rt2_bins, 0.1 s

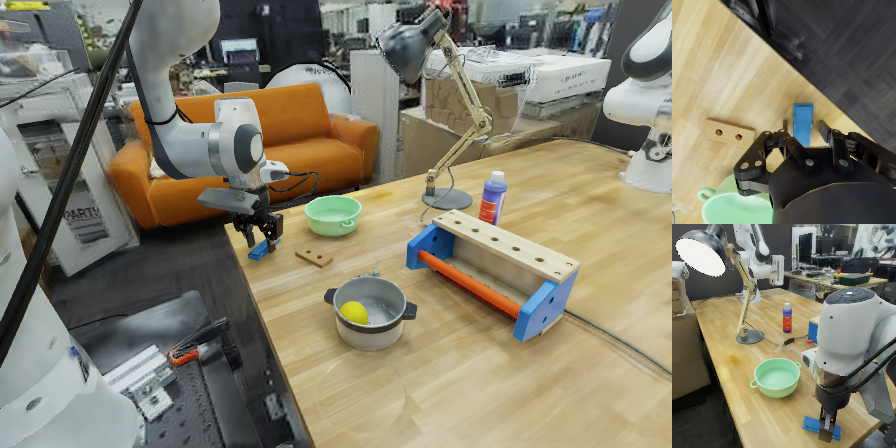R 357 362 16, 0 0 -100, -53 85 0, 58. Camera 160 -330 457, 45 75 -49, 84 -54 -5

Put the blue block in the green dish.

0 128 128 128 128 128 128 107
